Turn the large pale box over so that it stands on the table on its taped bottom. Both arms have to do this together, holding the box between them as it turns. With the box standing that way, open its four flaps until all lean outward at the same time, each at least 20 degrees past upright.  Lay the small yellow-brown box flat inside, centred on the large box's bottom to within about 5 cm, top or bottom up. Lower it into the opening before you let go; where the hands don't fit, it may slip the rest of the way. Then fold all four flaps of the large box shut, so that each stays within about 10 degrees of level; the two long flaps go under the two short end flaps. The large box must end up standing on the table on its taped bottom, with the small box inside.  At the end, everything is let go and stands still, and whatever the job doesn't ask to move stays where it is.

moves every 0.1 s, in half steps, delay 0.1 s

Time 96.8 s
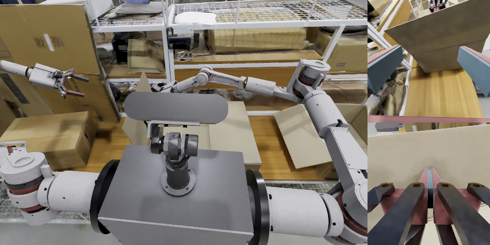C545 R445641425417550523527500596000e598602385 L392620427587548514497533406073e318641352 E500547

R472510497
R473510495
R481506496
R483510496
R479514496498498498500
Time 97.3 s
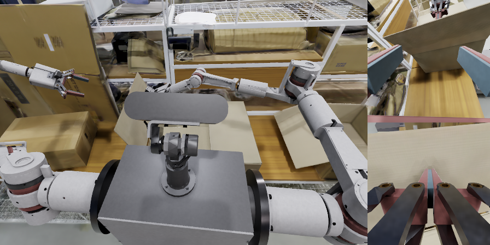C545 R439643425417550523527500596000e592603386 L392620427587548514497533406073e318641352 E500547

R477518496
R476518497
R477516496
R475516495
R475516495
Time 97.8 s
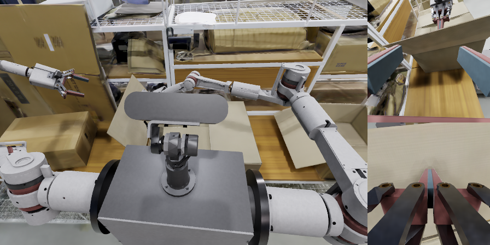C545 R433647424417551522526501596000e586605386 L392620427587548514497533406073e318641352 E500547

R477518494
R481520496
R481522496
R483522496
R483524494500498498500
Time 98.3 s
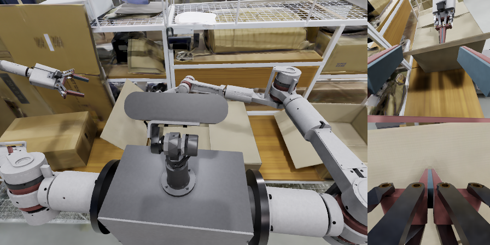C545 R428652423417551522526500597000e581608386 L392620427587548514497533406073e318641352 E500547

R483524494
R481522496
R481524496
R487516495
R491518495
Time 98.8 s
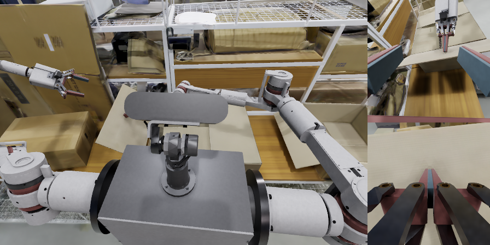C545 R424658422417552522526501597000e576611386 L392620427587548514497533406073e318641352 E500547

R492522497e492528499
R491528495e490532499
R489528493
R489528495498498498500
R491526495
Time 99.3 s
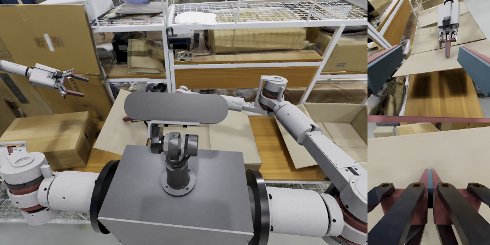C545 R421664421417552521525500597000e574617385 L392620427587548514497533406073e318641352 E500547

R491524495
R489528495
R494520497
R498514496
R498514498
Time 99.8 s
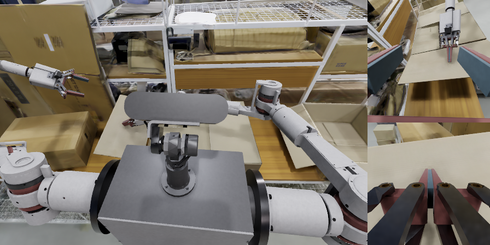C545 R419670420418553520525501597000e572620385 L392620427587548514497533406073e318641352 E500547

R502498498500500500539
R506480499500500500539e506500501
R508472501500500500531e508498501
R506474499500500500512
R506474499
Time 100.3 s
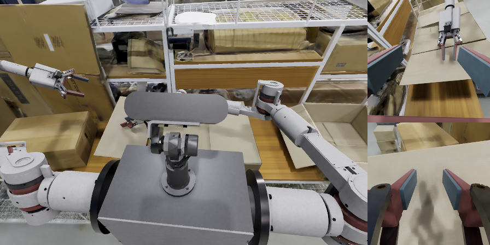C545 R420668420418553521525501597038e573621385 L392620427587548514497533406073e318641352 E500547

R506476501
R506482501
R504484502500500500540
R504484502500500500540
R504484500500500500528
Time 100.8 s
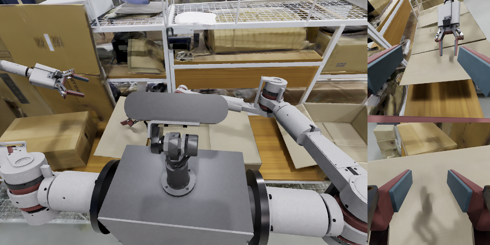C545 R422663421418553521525500597060e574617385 L392620427587548514497533406073e318641352 E500547

R504486500500500500510
R504488500
R504488500e504506500
R504490502e504508500
R502492500
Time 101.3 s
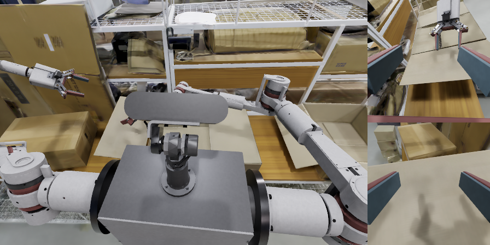C545 R422659421418553521525500597078e575616386 L392620427587548514497533406073e318641352 E500547

R502492500
R502492500
R502494500
R502494500
R500494502
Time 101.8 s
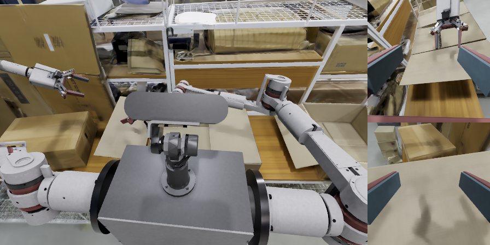C545 R423658420418553521525500597078e576616386 L392620427587548514497533406073e318641352 E500547

R500494500
R502496500
R502496500
R502496502
R502496500
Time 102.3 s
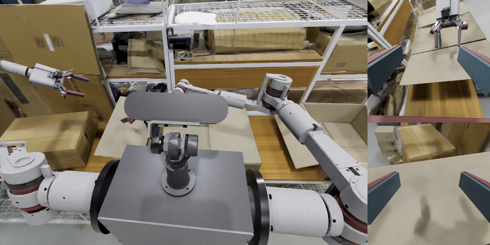C545 R424657421418553521525500597078e576615386 L392620427587548514497533406073e318641352 E500547

R502496500
R500494500
R500494500
R502494500
Re502508500
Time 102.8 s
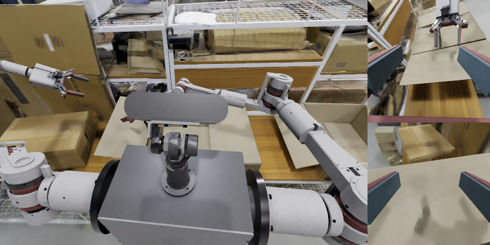C545 R424655421418553521525500597078e576614386 L392620427587548514497533406073e318641352 E500547

Re500510500
hold
hold
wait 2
R511502507500500498500e506496501
R545504527503502492500e528478503
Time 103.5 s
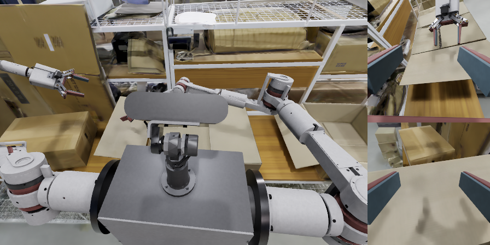C545 R424654421418553521525500597078e578613386 L392620427587548514497533406073e318641352 E500547

R592504557506506483500e557454502
R641494582510510477500e584428499
R687482597511514473500e609406489
R728462603513520468500e630388470
R765440597511524467500e643376449
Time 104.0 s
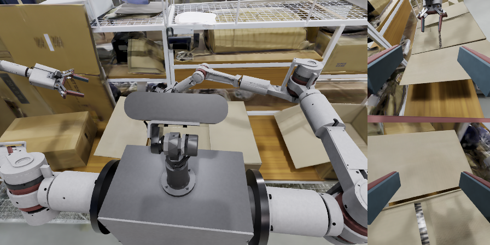C545 R459653438432566531532489594078e597598383 L391620427587548514497533406073e318641352 E500547

R789416576507526469500e655370420
R806398547505530473500e660374391
R810384508502532478500e661386361
R798380469498530484500e650406338
R776386429495530494500e644434318
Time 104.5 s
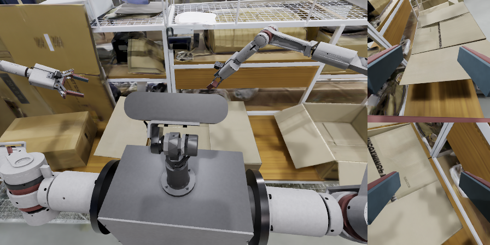C545 R536630448460580546550476584078e637568357 L391620426587548514497533406073e318641352 E500547

R747398396494528503500e631466310
R706416374493522509500e615496309
R665436362491516515500e596524321
R625456363492510519500e580546339
R588468374496504521500e562560361
